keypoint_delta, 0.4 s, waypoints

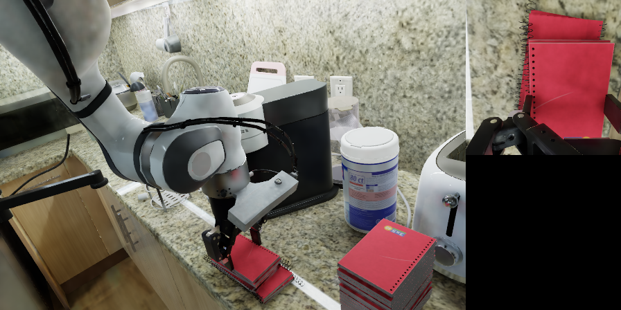R -69 449 472, 0 100 0, -73 0 -69, 76. Camera 498, -9 43 90, 98 20 0

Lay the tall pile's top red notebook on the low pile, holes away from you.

R500474498514500502485500499
